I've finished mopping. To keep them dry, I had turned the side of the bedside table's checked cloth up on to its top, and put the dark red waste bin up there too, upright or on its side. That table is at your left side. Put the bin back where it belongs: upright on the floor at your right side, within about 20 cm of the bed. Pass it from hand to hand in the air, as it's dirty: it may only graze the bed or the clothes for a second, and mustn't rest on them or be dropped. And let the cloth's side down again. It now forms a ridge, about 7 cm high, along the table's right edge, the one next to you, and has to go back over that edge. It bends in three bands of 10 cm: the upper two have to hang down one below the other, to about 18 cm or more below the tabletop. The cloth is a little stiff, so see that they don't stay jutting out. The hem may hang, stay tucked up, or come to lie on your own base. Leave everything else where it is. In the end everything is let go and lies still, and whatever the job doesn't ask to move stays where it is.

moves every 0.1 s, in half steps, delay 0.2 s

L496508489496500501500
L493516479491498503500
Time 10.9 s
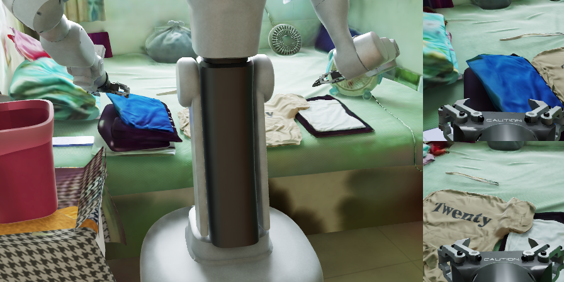C525 R608629657456558568585502553102e596571529 L418631627507560580599503489101e411533492

L487514467487498504490
L486504463485498504490
L481492458481496503488
L480486452477498502493
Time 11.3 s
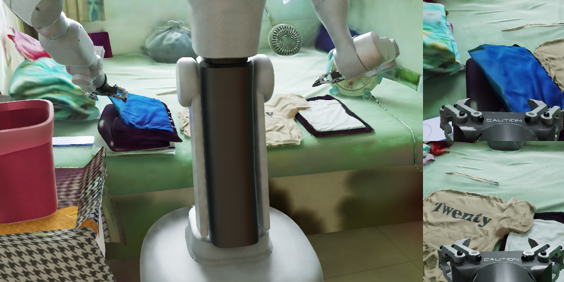C525 R608629657456558568585502553102e596571529 L416633621505566575599504490096e410530491

L480472452480500501492
L480462452482500501495
L480456452482498499493
L481454454484498497495
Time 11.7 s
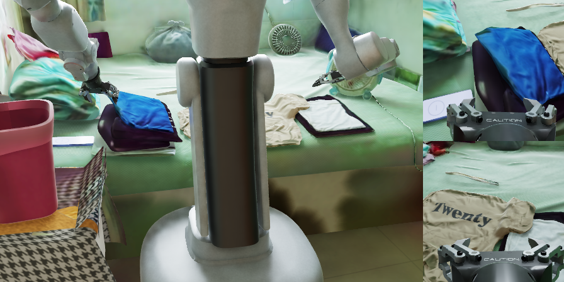C525 R608629657456558568585502553102e596571529 L411631610503577564600504491084e410520489

L481454452488498498494
L480454450488498498500
L478456450488498496494
L477454454490498496500
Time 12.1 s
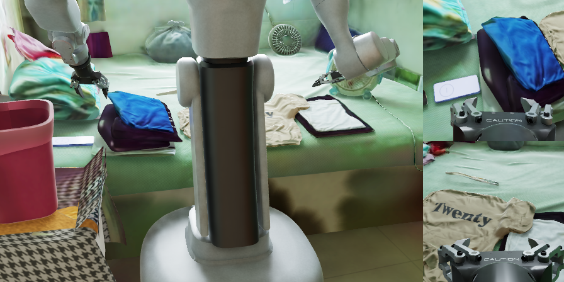C525 R608629657456558568585502553102e596571529 L407622599503584555600501493077e413508484

L478456450492496497495e531442483
L480456450492494497500e537446484
L480458448492494497500
L480456450495496495500
